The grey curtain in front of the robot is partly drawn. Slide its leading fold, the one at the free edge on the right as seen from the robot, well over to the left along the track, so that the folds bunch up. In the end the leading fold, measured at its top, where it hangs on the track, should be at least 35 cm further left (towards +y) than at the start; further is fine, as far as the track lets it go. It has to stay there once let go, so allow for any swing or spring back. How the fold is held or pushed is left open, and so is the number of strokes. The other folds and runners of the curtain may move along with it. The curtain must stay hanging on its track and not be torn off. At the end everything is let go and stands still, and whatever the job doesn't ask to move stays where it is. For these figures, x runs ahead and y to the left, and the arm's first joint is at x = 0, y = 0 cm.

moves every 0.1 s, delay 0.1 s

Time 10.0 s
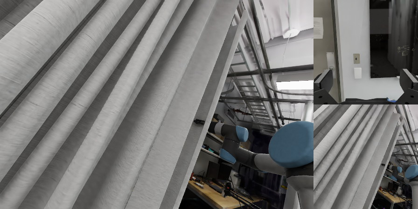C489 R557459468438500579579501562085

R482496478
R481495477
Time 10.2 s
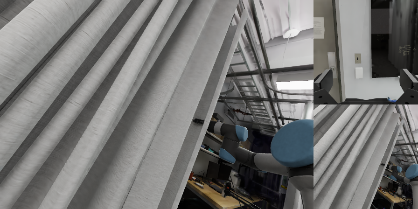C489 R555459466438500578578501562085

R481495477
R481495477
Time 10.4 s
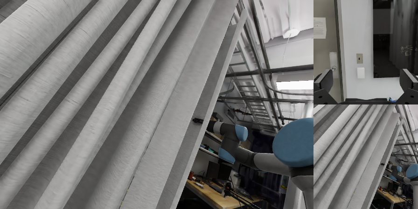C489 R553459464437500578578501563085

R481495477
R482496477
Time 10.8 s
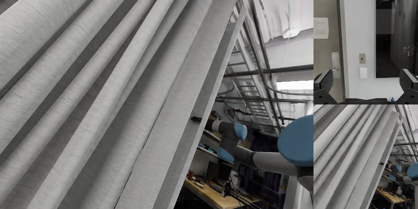C489 R549458459437500578578500563085

R482496478
R482496477
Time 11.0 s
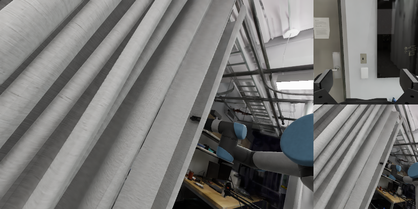C489 R547459457437500578578500563085

R482496477
R482496477
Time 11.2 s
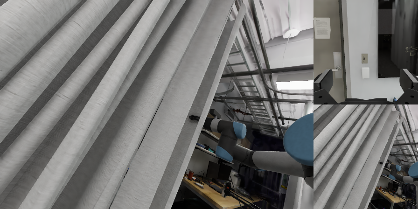C489 R545458455437500578578500563085

R482496477
R481496477501499500500
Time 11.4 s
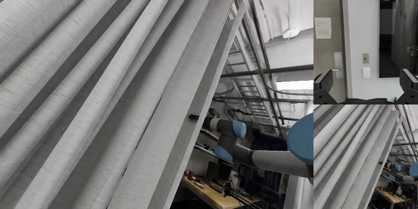C489 R543458453437500578578500563085

R482496478
R482496478
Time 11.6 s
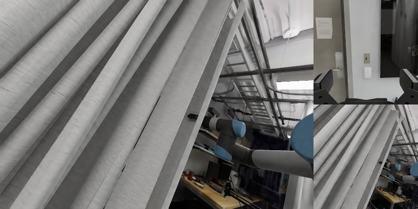C489 R541458451437500578578500563085

R482496478
R482496478
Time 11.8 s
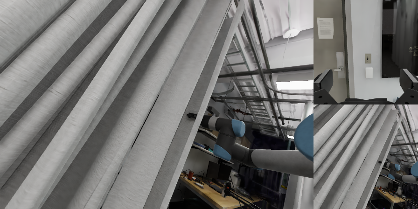C489 R539458449437500578578500563085

R482496477500498500500
R482496477
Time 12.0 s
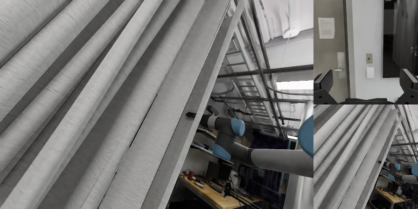C489 R537458447437500578578500563085

R482497477
R482497478
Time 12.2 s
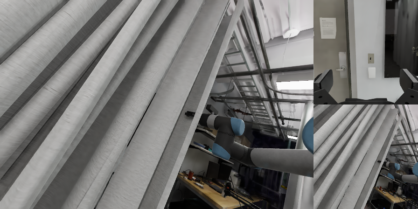C489 R534458444436500577577500564085

R482497478
R482497478
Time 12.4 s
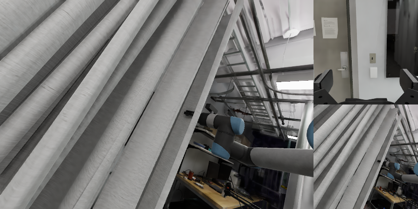C489 R532458442436500577577500564085

R482497478
R482497478
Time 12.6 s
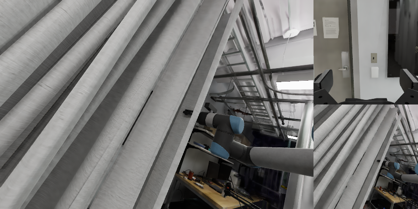C489 R530458440436500577577501564085

R482497478
R482497478
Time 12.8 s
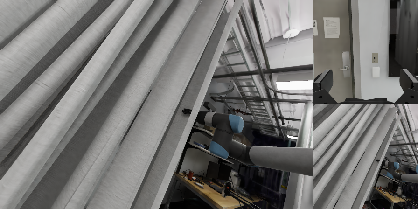C489 R528458438436500577577501564085

R482497478
R483497477
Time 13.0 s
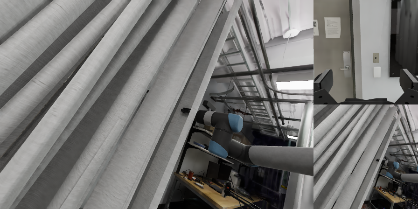C489 R526458436436500577577501564085

R483497478
R483497478501499500500
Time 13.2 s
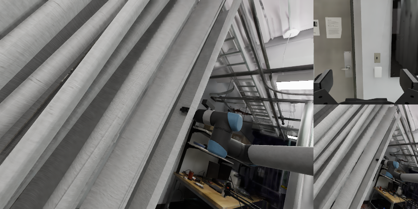C489 R524458433436500577577501564085

R483497478
R483497478
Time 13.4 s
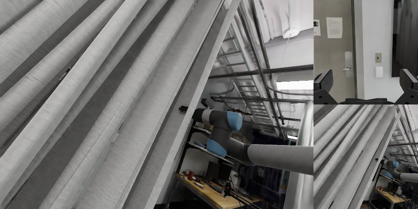C489 R522458431436500577577501564085

R482497478
R482498478
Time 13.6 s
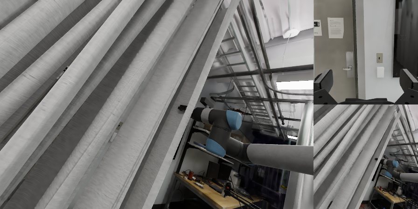C489 R520458429436500576576500564085

R482498478
R482498478501498500500
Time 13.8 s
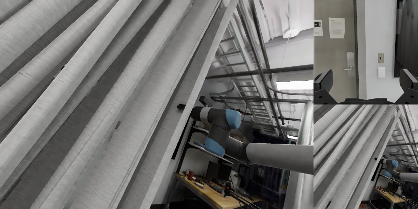C489 R518458427435500576576500565085

R483498478
R483498478
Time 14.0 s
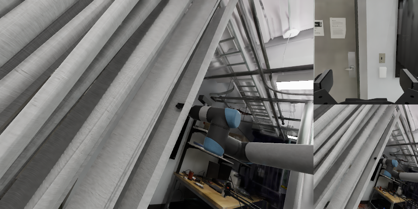C489 R516458425435500576576500565085

R483498478
R483498478
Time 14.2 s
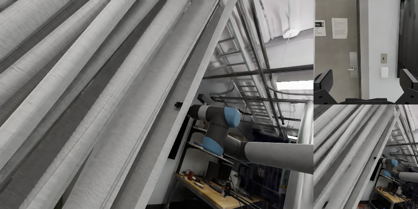C489 R514458423435500576576500565085

R483498478
R483498478
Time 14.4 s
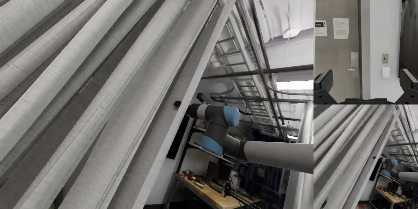C489 R512458420434500576576500566085

R483498478
R482498478
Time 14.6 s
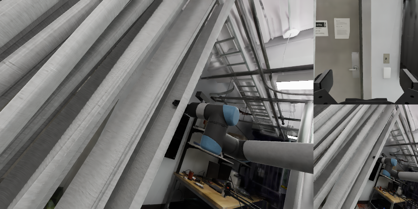C489 R510458418434500576576500566085

R483499479
R483499479
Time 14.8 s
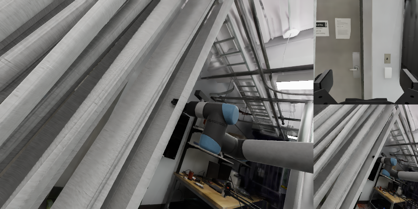C489 R508458416434500576576500566085

R483499479
R483499478
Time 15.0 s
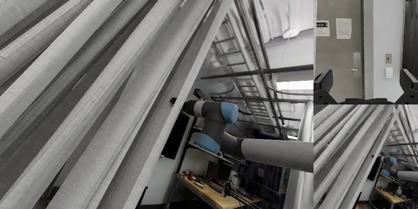C489 R506458414434499576576500566085

R483499478500499500500
R482499478
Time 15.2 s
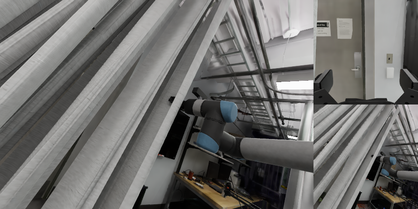C489 R504458412434499576576500566085

R482499478
R482499479
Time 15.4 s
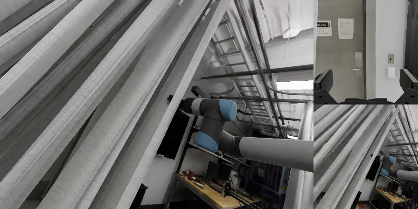C489 R502458409434499575575500566085

R483499479
R483500479
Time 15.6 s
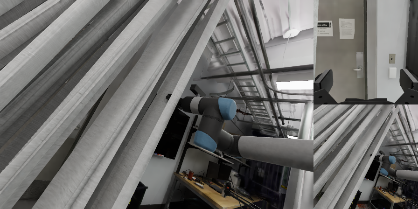C489 R500457407434499575575500566085

R483500479500498500500
R483500479
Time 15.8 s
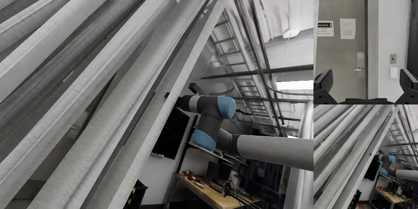C489 R498457405434499575575500566085

R483500479
R483500479
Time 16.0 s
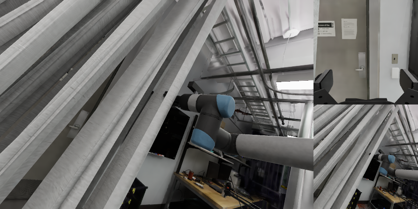C489 R496457403434499575575500566085

R483500479
R482500479
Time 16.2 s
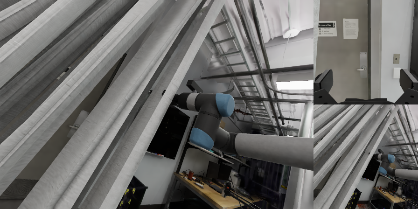C489 R494457401433499575575500567085

R483500479
R482500479
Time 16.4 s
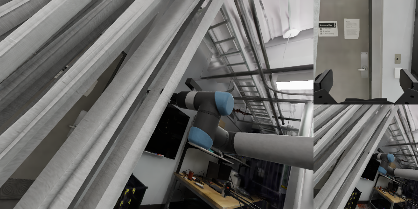C489 R492457398433499574574500567085

R482500480
R482501480
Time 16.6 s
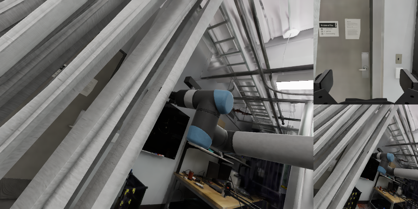C489 R490457396433499574574500567085

R482501480
R482501480
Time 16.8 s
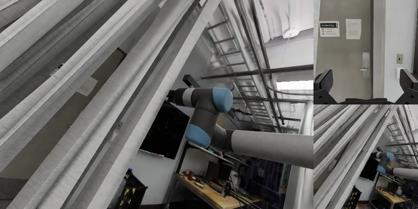C489 R488457394433499574574500567085

R482501481500499499500
R483501482
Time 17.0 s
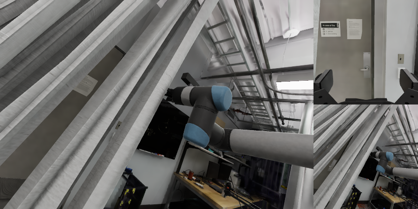C489 R486457392433499574574500567085

R484501484
R486501485
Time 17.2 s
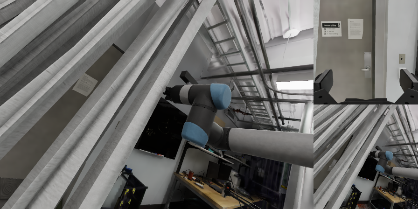C489 R484457390433499574574500567085

R487501487
R488501488
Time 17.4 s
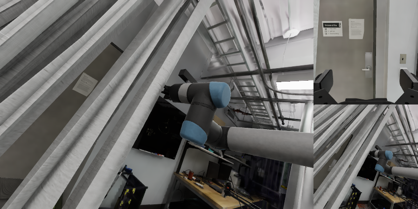C489 R482457388433499574574500567085

R488502489
R489502489
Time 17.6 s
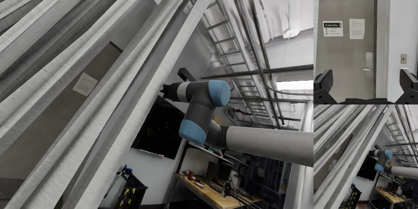C489 R481457386433499574574500567085

R490502490500498500500
R491502491
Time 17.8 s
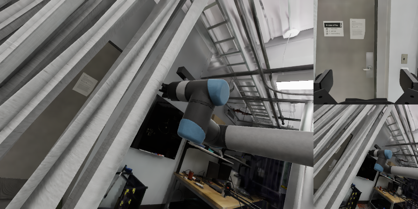C489 R480457385433499574574500567085

R492501492
R492501493
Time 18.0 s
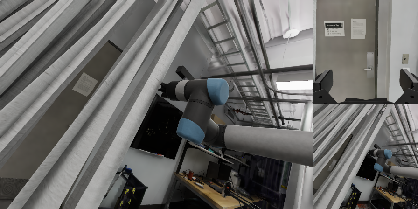C489 R479457384432499574574500568085

R493501493
R494501494
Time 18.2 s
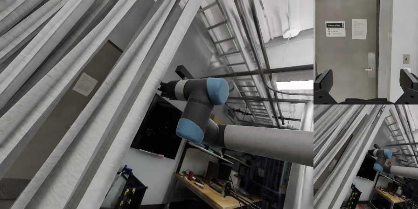C489 R478457383432499573573500568085

R494501494
R495501495
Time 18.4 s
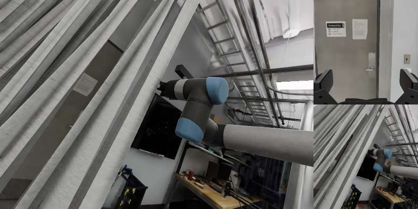C489 R477457383432499573573500568085

R495501495
R495501496
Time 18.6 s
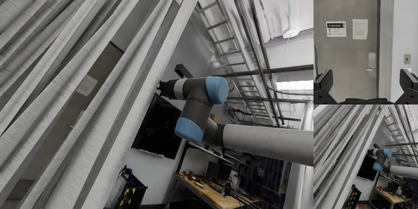C489 R477457382432499573573500568085

R495502496
R496502496
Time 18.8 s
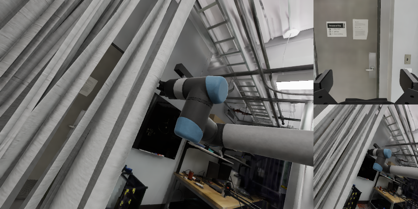C489 R477457382432499573573500568085

R496502496
R496501496
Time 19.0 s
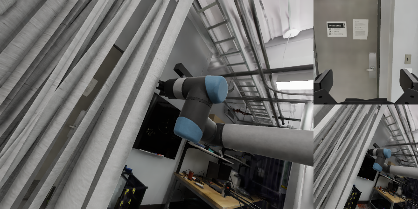C489 R476457381432499573573500568085

R496501496
R496501496
